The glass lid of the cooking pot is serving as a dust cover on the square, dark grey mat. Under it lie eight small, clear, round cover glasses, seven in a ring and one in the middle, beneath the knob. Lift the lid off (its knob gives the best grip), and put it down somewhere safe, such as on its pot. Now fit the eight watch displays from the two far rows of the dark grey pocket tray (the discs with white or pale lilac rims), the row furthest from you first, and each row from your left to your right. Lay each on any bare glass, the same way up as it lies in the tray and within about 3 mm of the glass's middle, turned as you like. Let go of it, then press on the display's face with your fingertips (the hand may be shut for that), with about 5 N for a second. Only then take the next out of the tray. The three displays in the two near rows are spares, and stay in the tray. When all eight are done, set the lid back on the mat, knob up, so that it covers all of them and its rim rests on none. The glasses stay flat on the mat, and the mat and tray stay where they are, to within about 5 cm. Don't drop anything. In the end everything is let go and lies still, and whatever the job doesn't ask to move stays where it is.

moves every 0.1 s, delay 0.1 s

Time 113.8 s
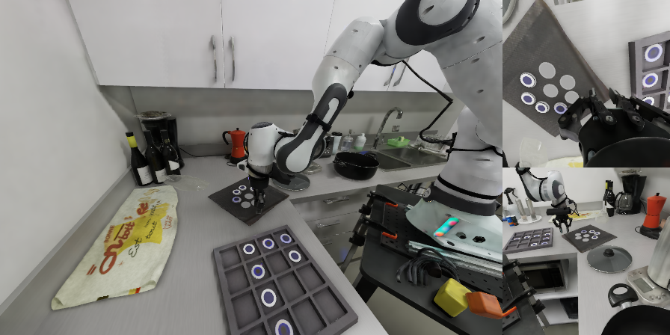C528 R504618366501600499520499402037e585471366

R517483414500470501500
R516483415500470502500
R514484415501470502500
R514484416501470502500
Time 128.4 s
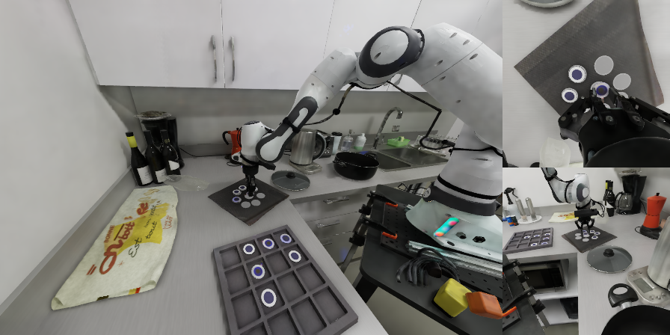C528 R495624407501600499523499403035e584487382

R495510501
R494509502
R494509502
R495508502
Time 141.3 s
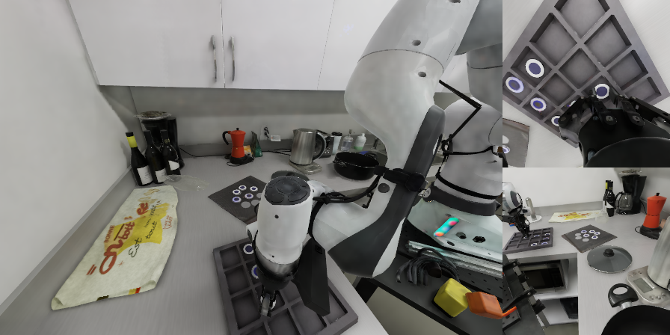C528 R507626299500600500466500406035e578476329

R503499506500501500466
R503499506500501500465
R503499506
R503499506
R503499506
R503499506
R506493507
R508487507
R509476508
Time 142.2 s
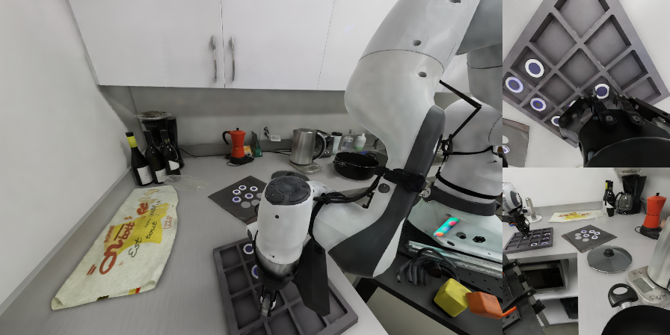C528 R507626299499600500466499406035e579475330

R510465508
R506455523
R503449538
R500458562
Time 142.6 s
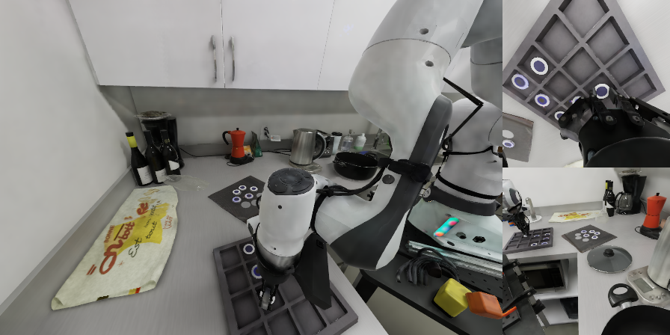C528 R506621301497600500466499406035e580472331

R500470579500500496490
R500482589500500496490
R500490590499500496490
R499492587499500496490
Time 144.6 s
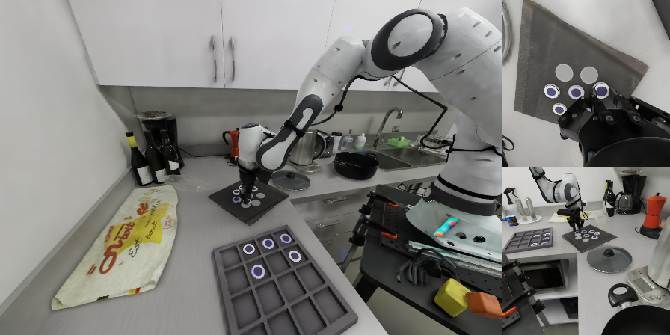C528 R492623392499600501465501406035e580482371

R498498501
R499497501
R499496501
R500496501
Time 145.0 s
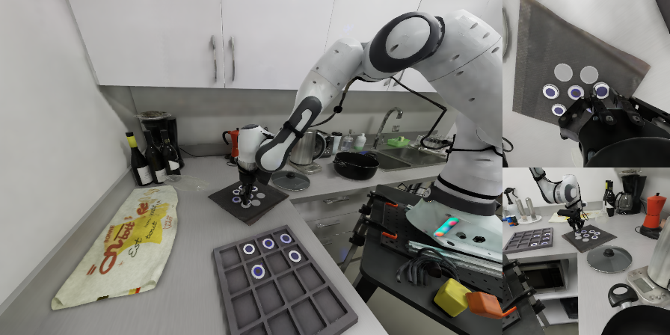C528 R491623392499600501465500406035e579483371

R500496501
R500497500
R501497500
R502498500
R502499499
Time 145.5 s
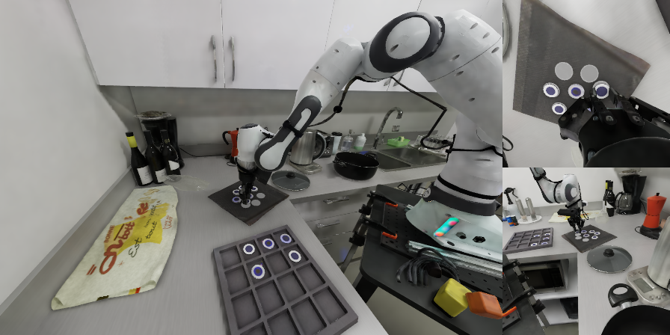C528 R491623392499600501466500406035e579483371

R502499499
hold
hold
hold
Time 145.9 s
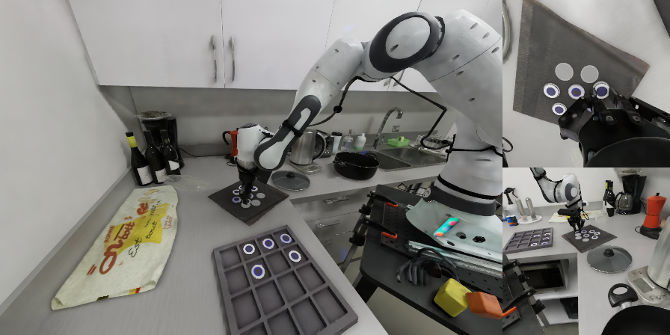C528 R491623392500600500465500406035e579484371

R498501500
R496503500
R496505500
R496508500
R497509500
R497510499
R498509499
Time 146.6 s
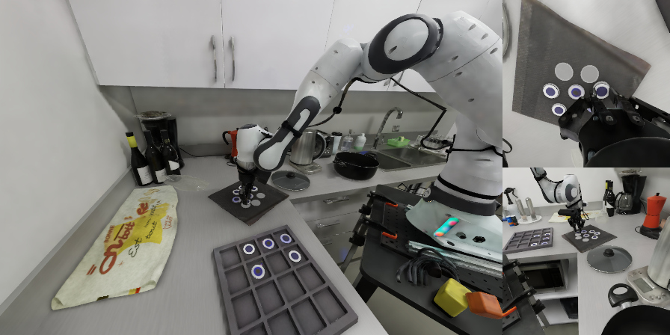C528 R491624392500600500465500406035e579484371

R498508499
R497506500
R496505500
R496504500
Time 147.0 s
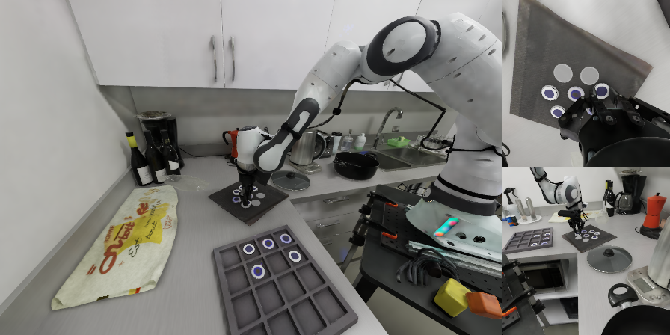C528 R491625392501600500465500406035e579485371

R496503500
R496503500
R496503500
R497503500
R498502500
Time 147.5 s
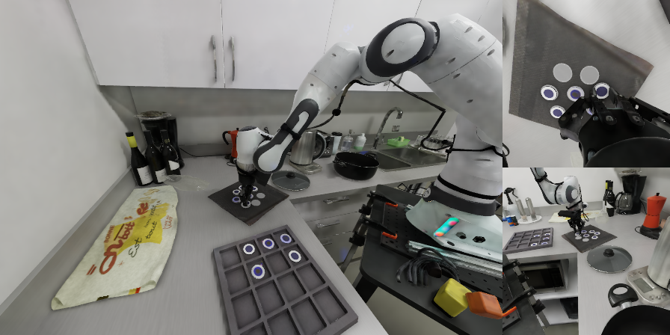C528 R491626392501600500465500406035e579486371

R498501500
hold
hold
R499501500
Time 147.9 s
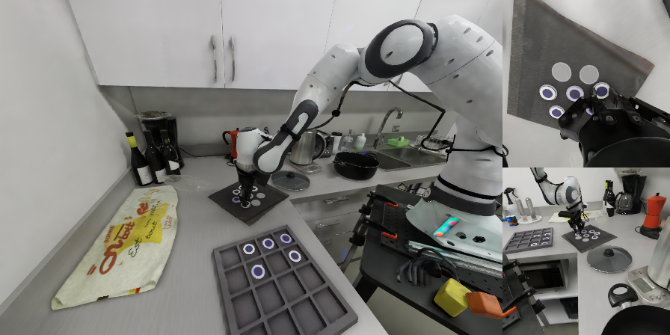C528 R490626392500600500465500406035e578486371

R498502500
R499502500
R499502501
hold
hold
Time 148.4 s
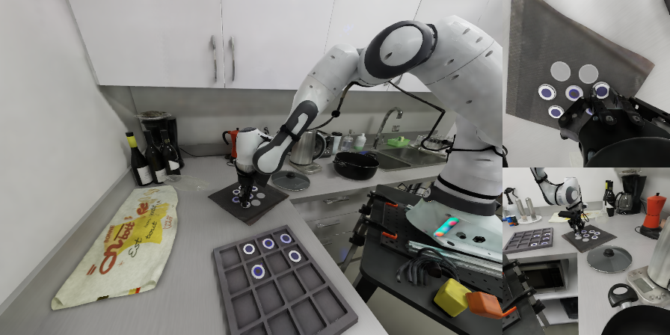C528 R490627392500600500465500406035e578487371

hold
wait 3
R500500501500500500515
R500500501500500500515
R501499501500500500515
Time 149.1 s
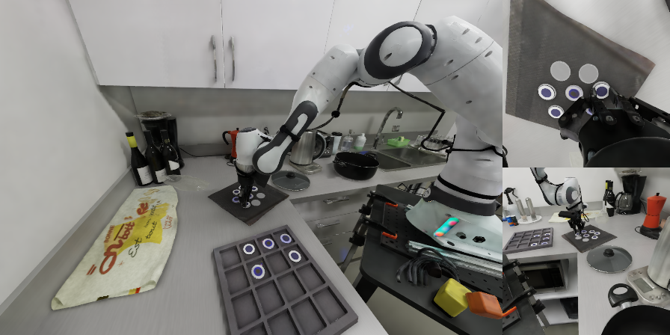C528 R490627392500600500465500406038e578487371

R501499500500500500509
R501497500
R501494500
R501492500
R501490500
R502488500500500499460
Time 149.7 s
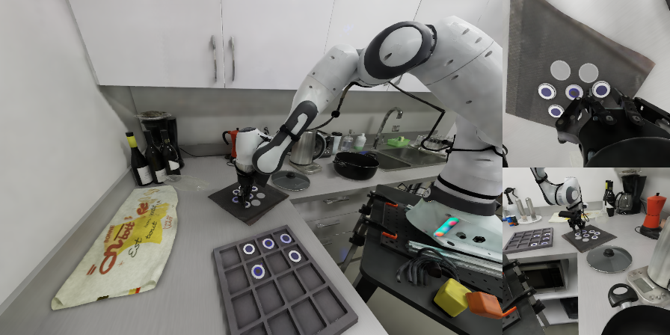C528 R489626392499600500465500406050e578487371

R503486499500500499460
R504488499500500499460
R505490498500500499463
R506494498499500498473
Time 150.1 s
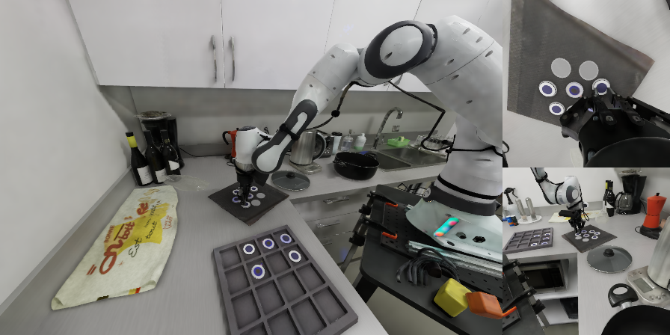C528 R488625393499600500465500406023e578487371

R507498498499500498483
R507500498499500498493
R507502498
R506504498
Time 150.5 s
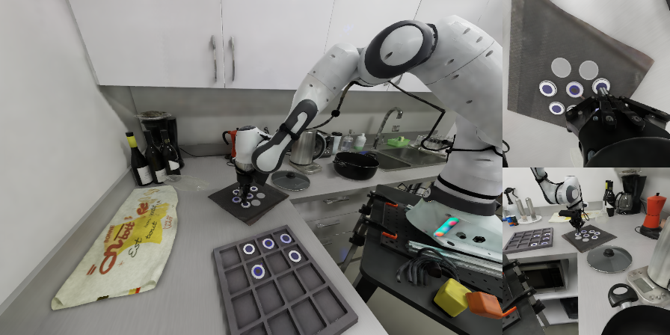C528 R488625393498600500465500406000e578486371

R506506498
R505505498
R504503499
R504502499
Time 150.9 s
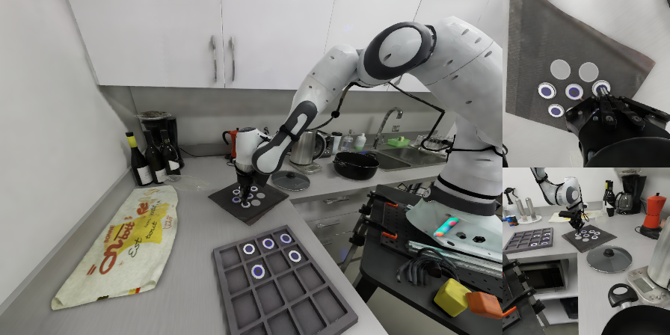C528 R489627392499600500465500406000e578487371

R504502499
R503502499
R503501499
R503501499
R503501499
R503501499
R503501499
R503501499
R502501499
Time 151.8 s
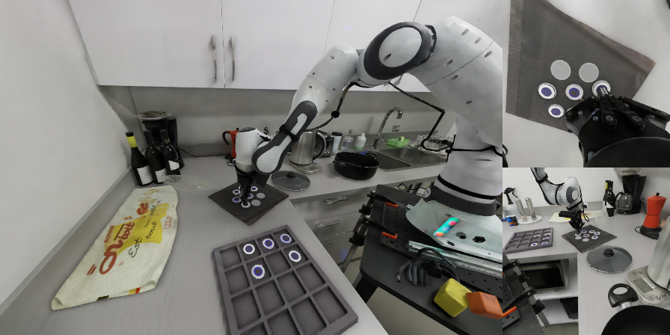C528 R489627392500600500465500406000e578487371

R502501499
R502501499
R502501499
R502501499
R501501499
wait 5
R503494499
R505488498
R506477498
R507466498
R506455491501496501536
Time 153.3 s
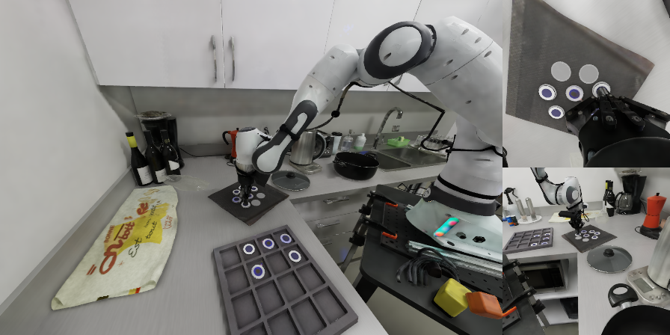C528 R491626392501600499465499406000e579485371

R503445485501492501536
R503451470501483502534
R505462459502476502524
R508473451502471502515
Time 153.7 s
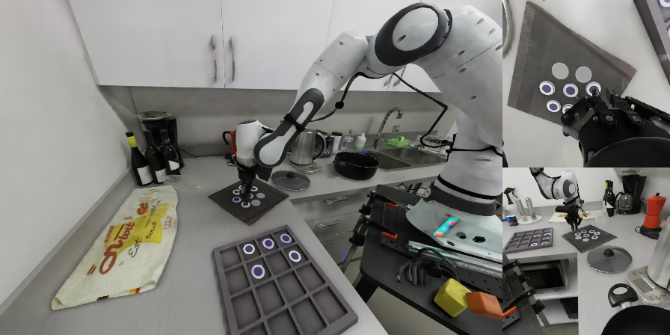C528 R491617384501600497478497403032e581479370

R509481448503468502505
R507484447503467503500
R504484448503467504500
R502484448503467505500
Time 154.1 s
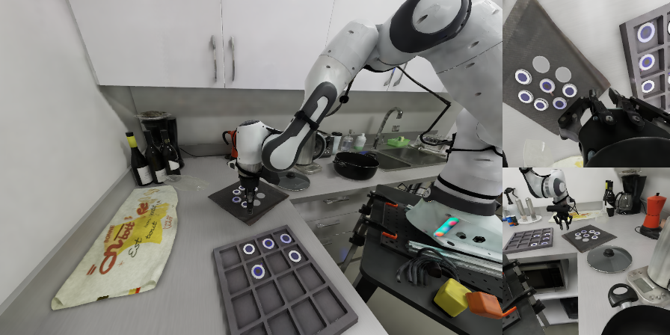C528 R495617368504600496506496400037e582476367

R501483449503466505500
R500483450503466505500
R500483450503466505500
R499483450503467506500
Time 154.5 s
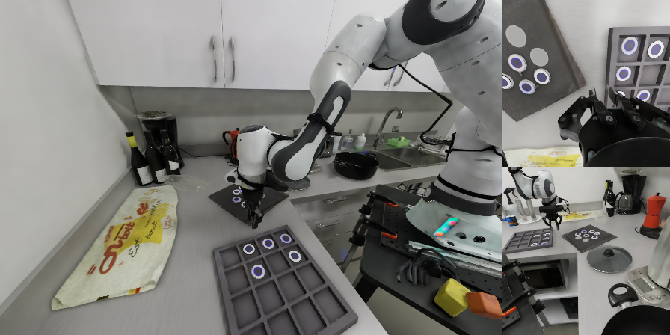C528 R498617351505600496539495408037e582474363

R499484449503467506500
R498484449502466506500
R498485449502466506500
R496486456502467506500
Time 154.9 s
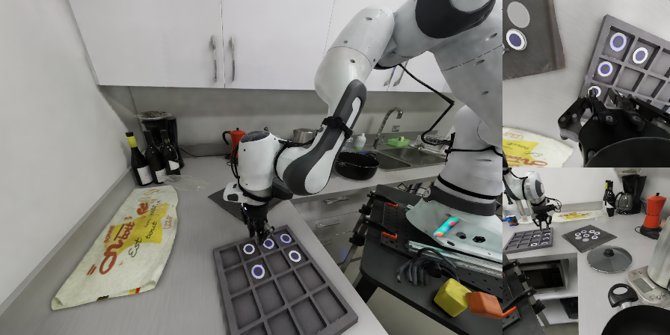C528 R500616333505600497567495426037e581473359

R496488463502468506500
R495493471502475505500
R495499476502481505500
R494507483502489505500
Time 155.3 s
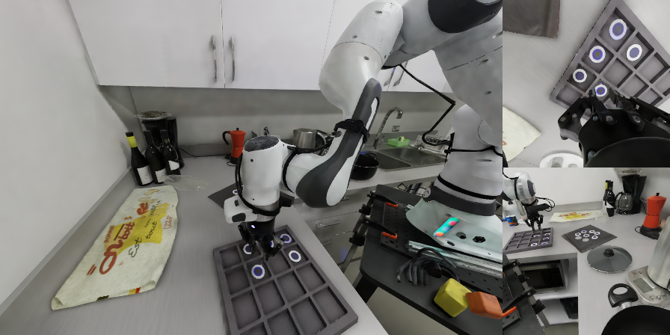C528 R502616321504600498586496449037e580473355

R493513487501494504500
R491514493501497505500
R488513498501499505500
R485508501501500506500
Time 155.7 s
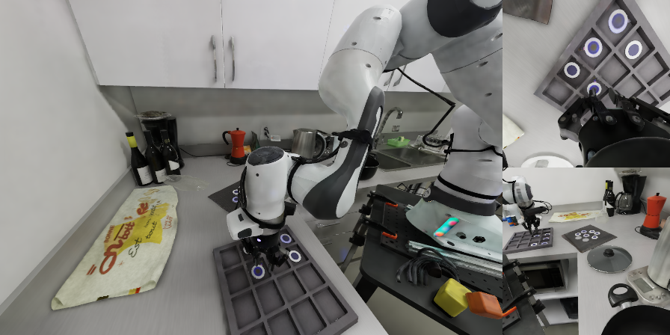C528 R505620316505600499590495456037e579475354

R483504501501500506500
R481499501501500506500
R481496501501500506500
R480495501502501506500
